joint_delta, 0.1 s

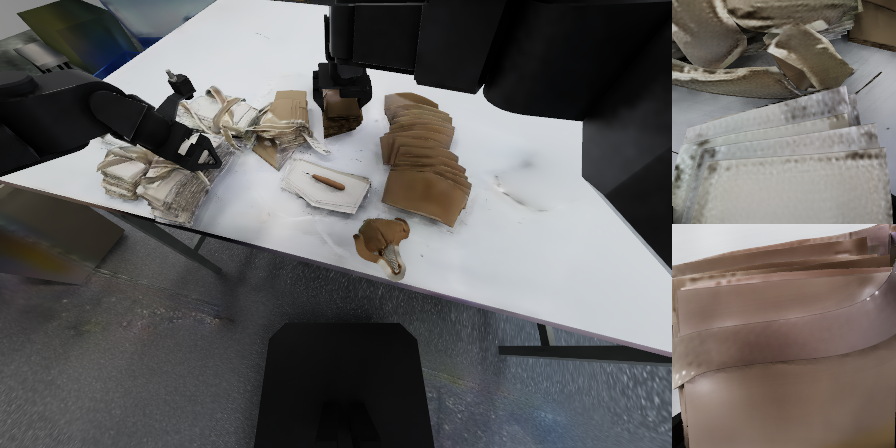R joints -87 -1 100 -50 -106 -46 61, 732 17 38, 25 4 -97, 6 -100 -2, 82. L joints 75 -67 -87 106 83 9 -55, 562 309 40, 38 -21 -90, -50 -87 0, 83. Torso joints 92. Base. Camera 217 25 355, 50 0 -87, 0 -100 0

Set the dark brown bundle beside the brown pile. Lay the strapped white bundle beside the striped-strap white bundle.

R503498500503502501494515 L496500498498499495504513 B500500500
